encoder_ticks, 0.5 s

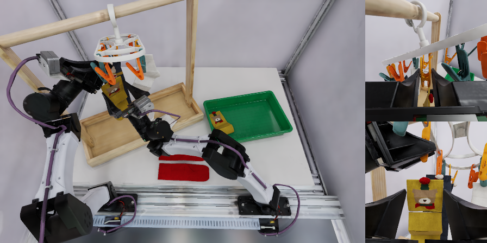R joints 67 133 97 82 17 -14, 296 242 372, 52 49 70, 71 -70 -4, 74. L joints 17 63 53 48 55 -35, 317 252 460, 67 -64 38, -70 -72 2, 19. Camera -121 8 864, 51 2 -86, 2 -100 -1
2806,3565,3157,2977,2238,1893,74,2240,2760,2655,2597,2669,1651,19

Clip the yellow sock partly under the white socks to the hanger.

2802,3584,3186,2953,2222,1881,69,2240,2763,2655,2600,2669,1649,12
